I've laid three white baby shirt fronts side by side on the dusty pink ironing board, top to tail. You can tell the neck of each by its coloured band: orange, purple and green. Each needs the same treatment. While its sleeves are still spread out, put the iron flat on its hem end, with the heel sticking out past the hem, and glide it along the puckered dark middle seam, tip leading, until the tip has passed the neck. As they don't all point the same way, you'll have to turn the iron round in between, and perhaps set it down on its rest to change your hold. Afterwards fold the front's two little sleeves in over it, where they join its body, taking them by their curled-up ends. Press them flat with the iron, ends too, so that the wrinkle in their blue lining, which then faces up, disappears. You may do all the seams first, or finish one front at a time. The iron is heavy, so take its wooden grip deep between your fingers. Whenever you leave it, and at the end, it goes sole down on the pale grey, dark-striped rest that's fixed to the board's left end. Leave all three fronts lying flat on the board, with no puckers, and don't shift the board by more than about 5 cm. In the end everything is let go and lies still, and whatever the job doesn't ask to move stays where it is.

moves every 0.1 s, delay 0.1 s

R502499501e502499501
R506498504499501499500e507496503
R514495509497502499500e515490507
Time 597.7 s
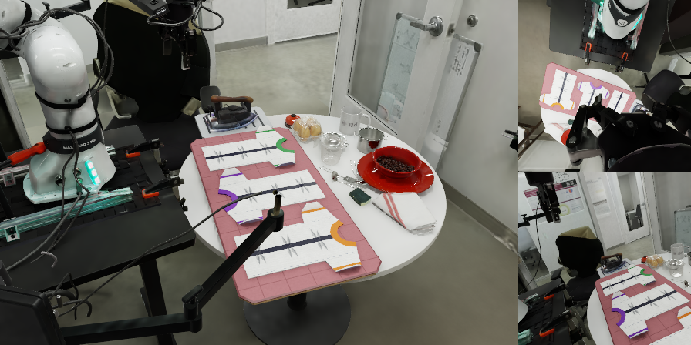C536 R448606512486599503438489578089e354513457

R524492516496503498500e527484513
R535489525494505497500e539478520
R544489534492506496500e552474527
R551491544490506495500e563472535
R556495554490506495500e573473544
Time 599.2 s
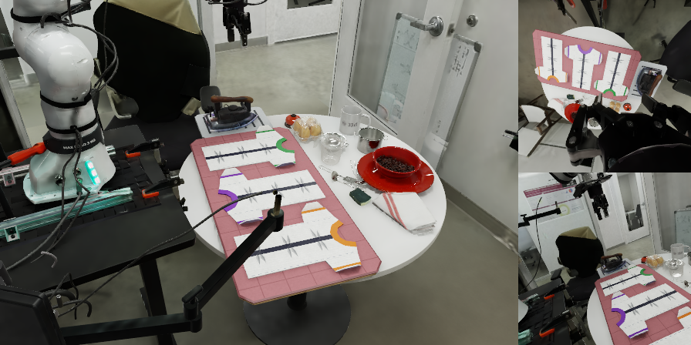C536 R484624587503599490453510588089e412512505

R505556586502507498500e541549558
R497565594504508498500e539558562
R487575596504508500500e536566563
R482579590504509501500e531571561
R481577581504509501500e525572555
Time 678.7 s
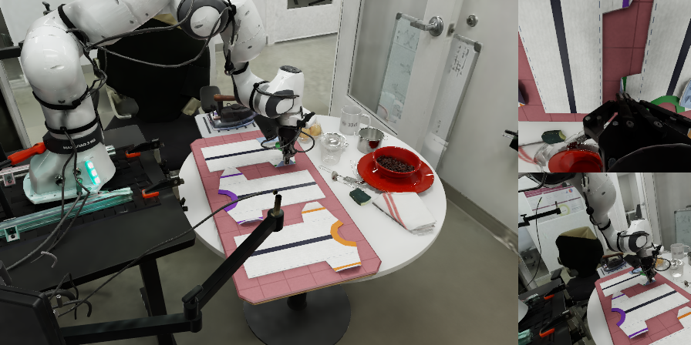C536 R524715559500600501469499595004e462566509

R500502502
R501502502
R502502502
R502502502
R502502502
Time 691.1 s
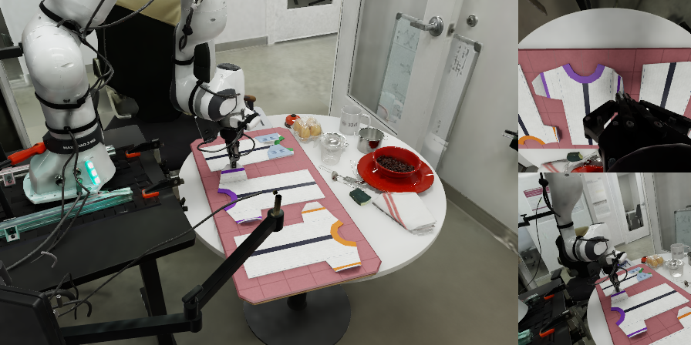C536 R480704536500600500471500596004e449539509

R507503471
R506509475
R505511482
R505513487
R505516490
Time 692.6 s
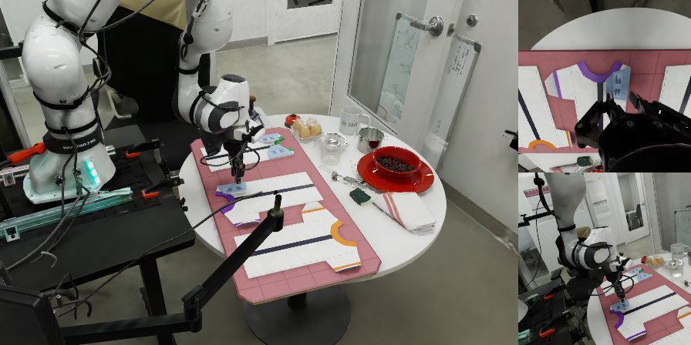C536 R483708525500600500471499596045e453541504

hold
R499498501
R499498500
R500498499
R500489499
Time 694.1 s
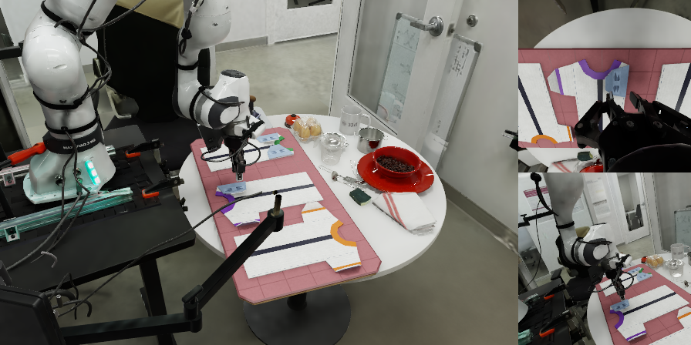C536 R483704526500600500471500596045e451538503

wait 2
R500502501
R500502501
R501502501
R501502500
R501502500
R501502500
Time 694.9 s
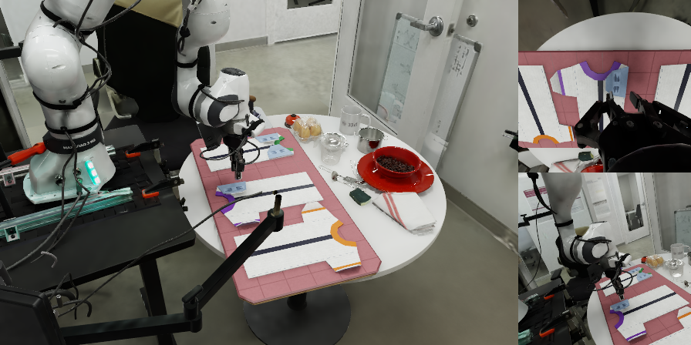C536 R483703526500600500471500596045e451537502

R501502500
R501502500
R501502500
R501502500
R501502500
R501502500
R501502500
R502501501
R502501501
R503501501
R502501501
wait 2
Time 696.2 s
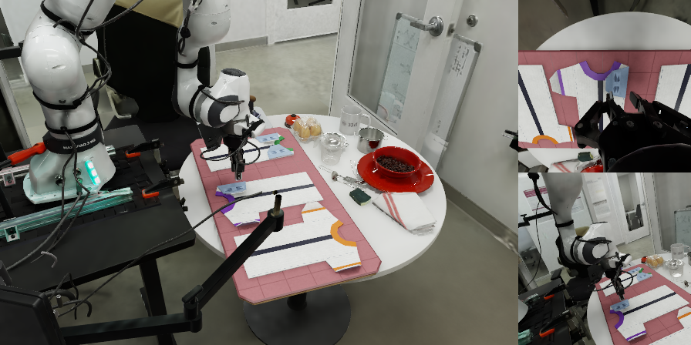C536 R483703526499600500471500596045e451538501

hold
R502496493
R504493485
R507492471
R510491460
R507491466
R505490463
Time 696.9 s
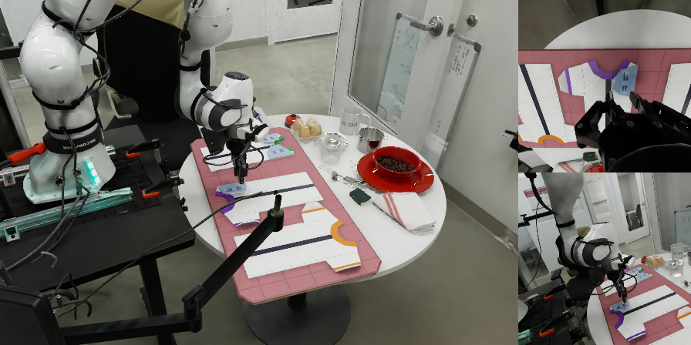C536 R487704517499600500472500596045e453538497

R504490462
R503490460
R504490455
R505490453
R505490452
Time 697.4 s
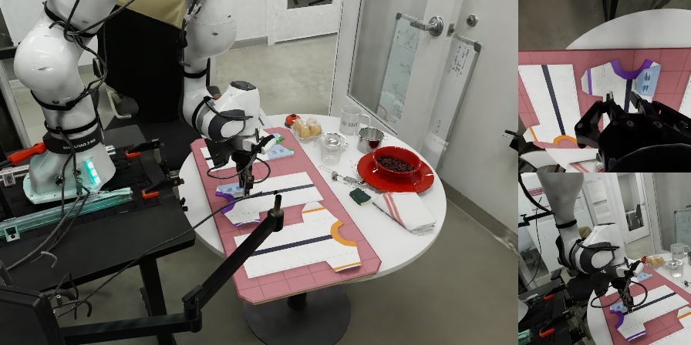C536 R491704502499600500472500596045e454538487

R502491466
R502494468
R503498469
R505501469
R505509474
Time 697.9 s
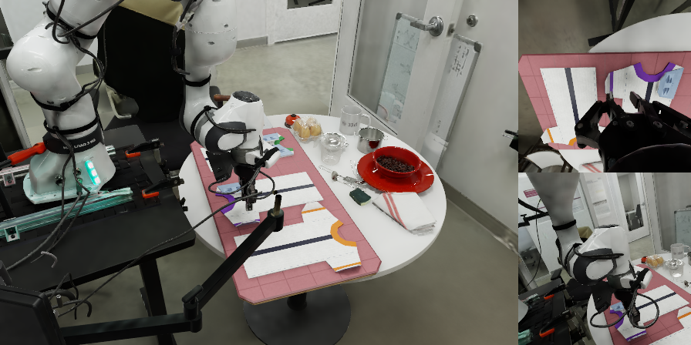C536 R493703487500600500472500596045e455538478

R504516482
R502520491
R502521497
R502519501
R503516501
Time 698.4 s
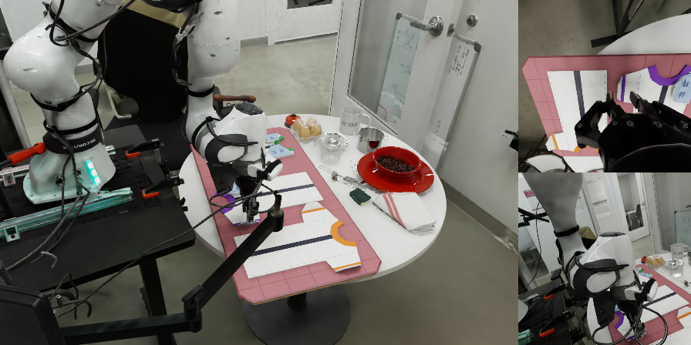C536 R493709482498600499472500596045e458542474

R503511501
R503510502
R503509502
R502507502
R502507502
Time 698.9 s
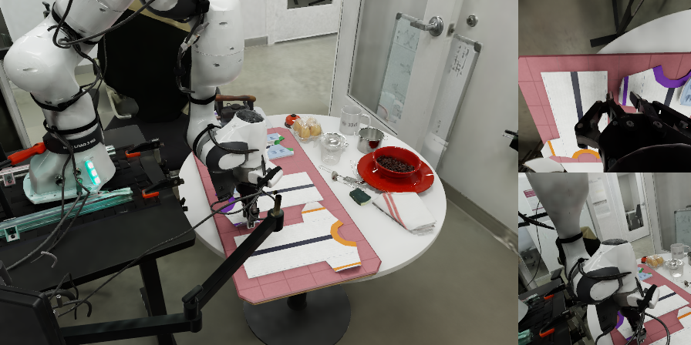C536 R494713482498600500472500596045e460546474

R502506502
R502504502
R502502502
R502501502
R502500502
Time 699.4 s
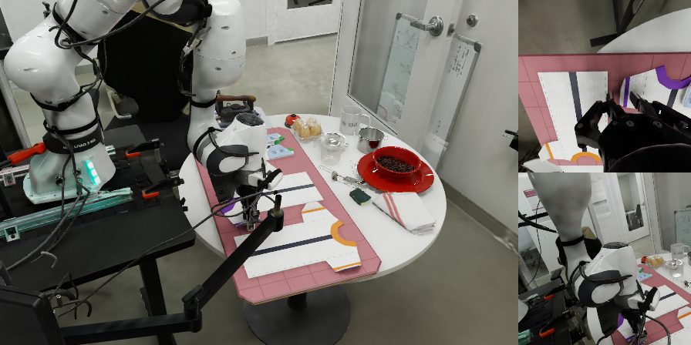C536 R494715482499600500471500596045e461548475

R501500502
hold
hold
hold
hold
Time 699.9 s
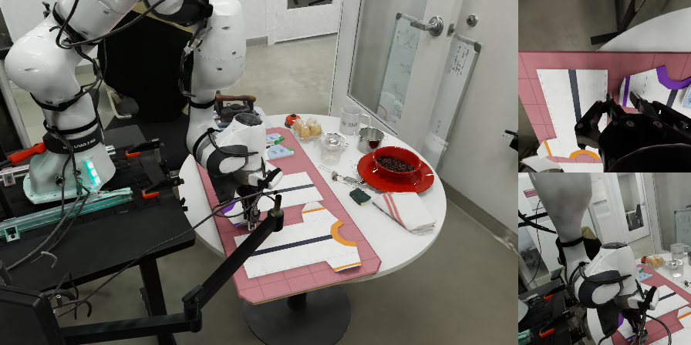C536 R494715482500600500470500595045e461548475

hold
hold
hold
hold
R498500504500499500478
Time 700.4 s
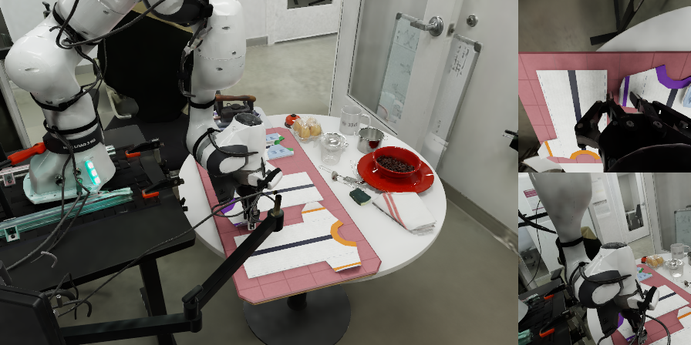C536 R494715482500600500471500596045e461548475

R496500508500499500478
R496500507500499500460
R496499505500499500468
R497499502500500500479
R497499500500500500489
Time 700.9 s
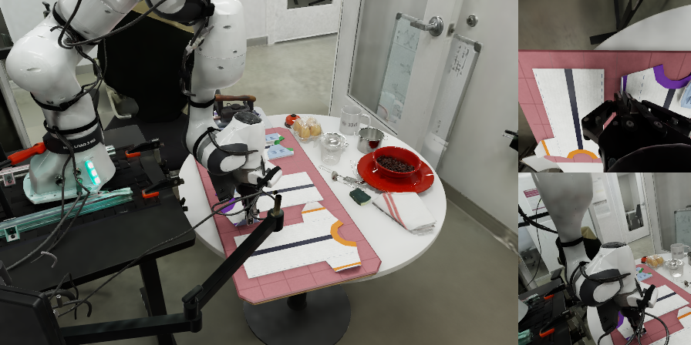C536 R494715484500600500470500595004e461549477

R496499500
R496499500
R496499500
R497499500
R497499500
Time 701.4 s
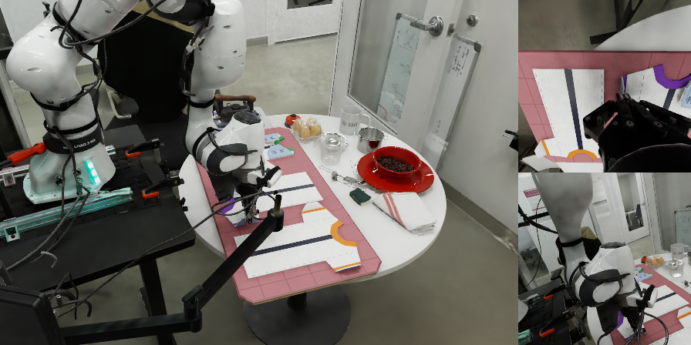C536 R494715484500600500470500595004e461549477

R498498500
hold
R500493501
R500488501
R500480504
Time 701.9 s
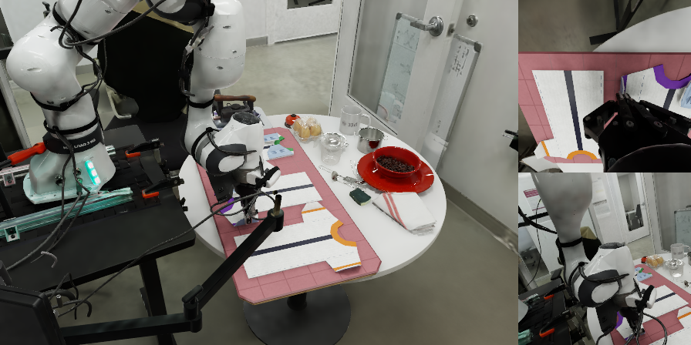C536 R493715484500600500470500595004e461547477

R500473507
R498469514
R496467519
R493471523
R491475526
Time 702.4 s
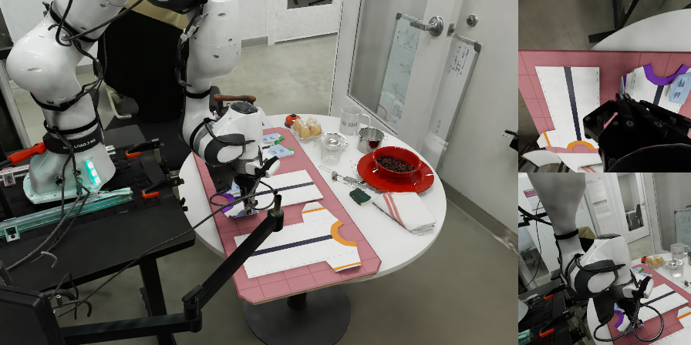C536 R493707489502600502469499595004e458542479

R490483529498501502496
R490490531498501502496
R491499529498502502496
R492505524498502502496
R495507515498502502496
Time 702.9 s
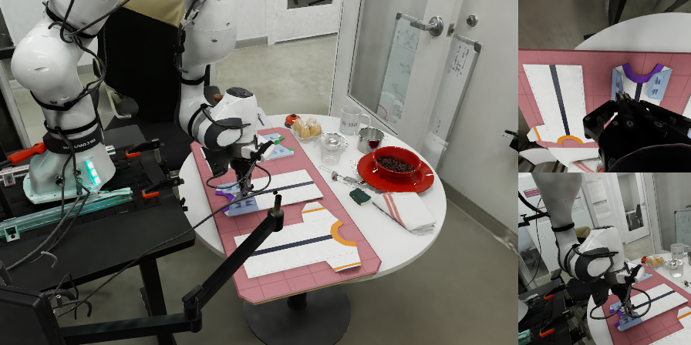C536 R489704501501600502469499595004e455539486

R497510509498502502496
R499512505
R502511502
R505509501499501500540
R507507500499501500540
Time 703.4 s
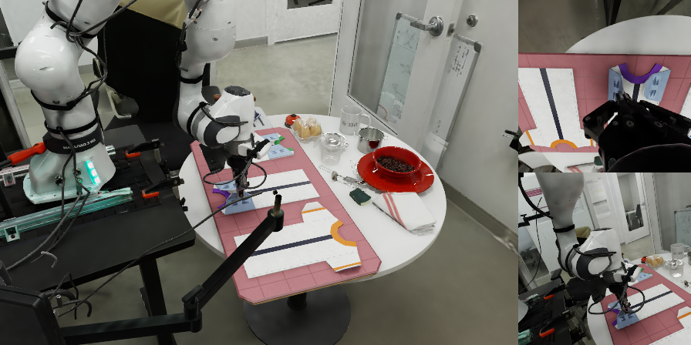C536 R487706504500600501469499595006e456540490

R507506500499501500538
R508505500500501500528
R508505501500501500519
R506504501500501500510
R504503501
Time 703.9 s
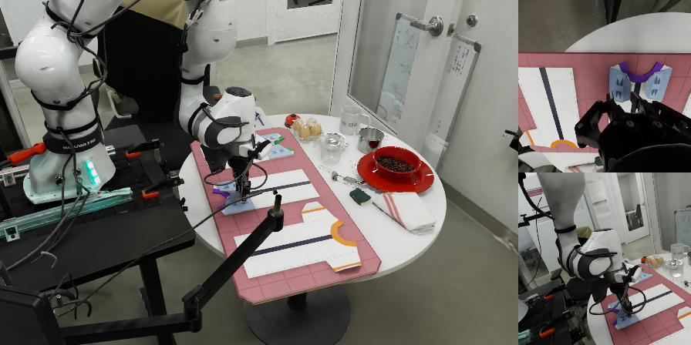C536 R488707504500600500470500595044e456541490

R501502501
hold
hold
hold
hold
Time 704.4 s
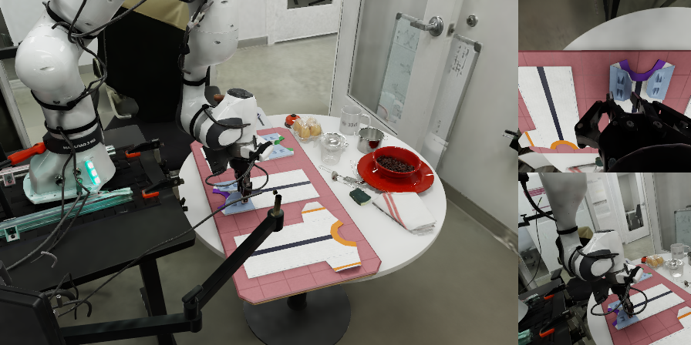C536 R489708505500600500471500596045e457542491

R499499498
R499490498
R499481498
R499481498
R499482497
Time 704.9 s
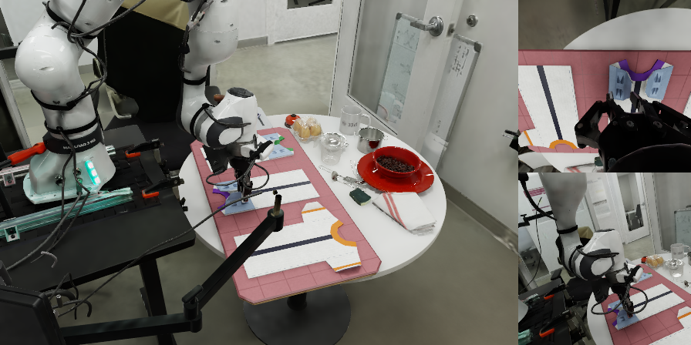C536 R489707505500600500470500595045e456541490

R496486497
R494490497
R493492497
R493492497
R495493497
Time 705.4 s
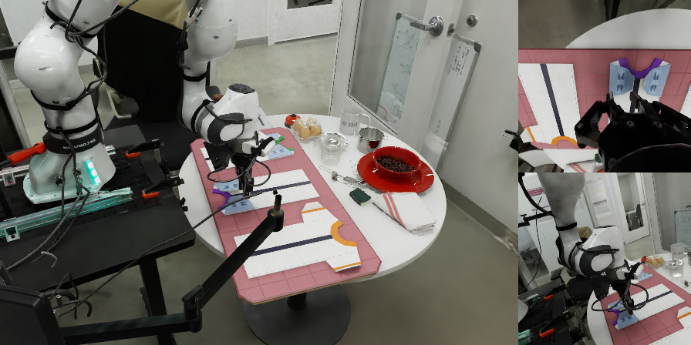C536 R489705505500600500470500595045e455539489

R497494498
R498496499
hold
hold
hold
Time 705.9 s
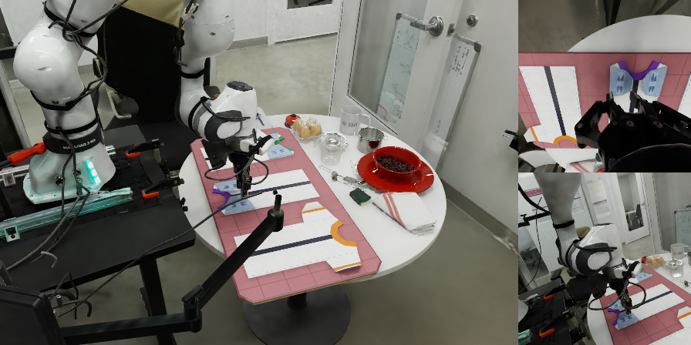C536 R488703504500600500470500595045e454537488

R501502500
R501502500
R501502500
R501502500
R501502500
R501502500
R501502500
R501502500
R501502500
R501502500
R501502500
R502502500
R502501500
R502501500
R502501500
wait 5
R507496500
R514493500
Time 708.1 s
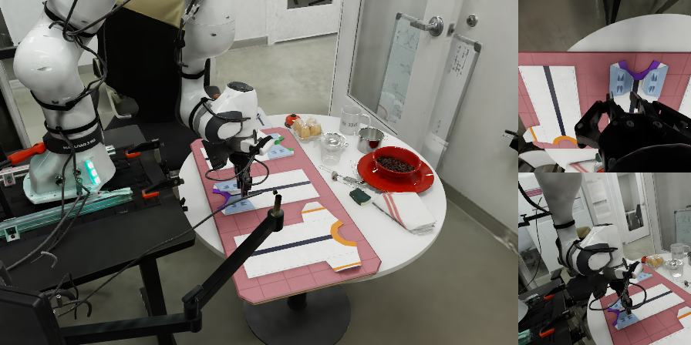C536 R489703504500600500470500595045e454537488

R528492499
R538492499
R546493498
R549496499
R545499500
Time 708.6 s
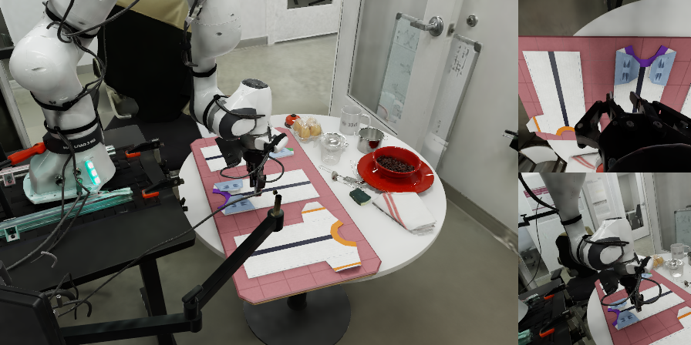C536 R502700503501600499470501595045e455538483

R545503502
R545505504
R547505504
R548505504
R549506504
